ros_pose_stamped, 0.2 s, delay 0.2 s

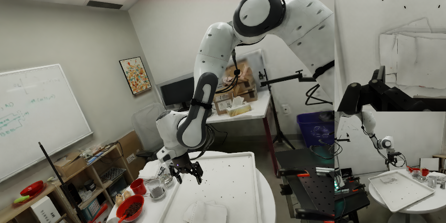R 570 -22 173, 1 -4 -100, -99 12 -1, 88. Camera 301 557 653, 39 -90 -21, -89 -31 -34
pose: {position: {x: 0.5700, y: -0.0218, z: 0.1734}, orientation: {x: 0.662, y: -0.750, z: 0.016, w: 0.009}}
gripper: {position: 0.0884}

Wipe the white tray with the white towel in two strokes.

pose: {position: {x: 0.5687, y: -0.0172, z: 0.1751}, orientation: {x: 0.667, y: -0.745, z: 0.000, w: 0.002}}
gripper: {position: 0.0882}
